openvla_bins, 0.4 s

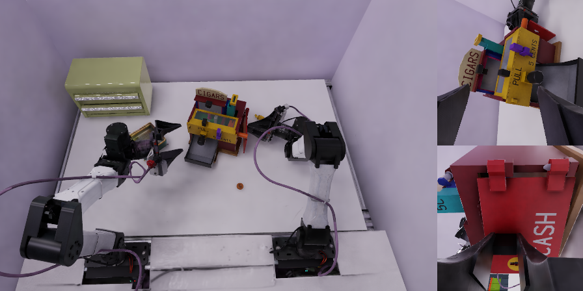R 126 -73 1055, -90 -38 20, -2 50 86, 28. L -128 -20 877, 97 -14 21, 2 88 48, 86. Camera 958, 1 -51 -86

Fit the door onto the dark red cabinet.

121 128 128 128 139 148 0 128 128 128 128 128 128 255
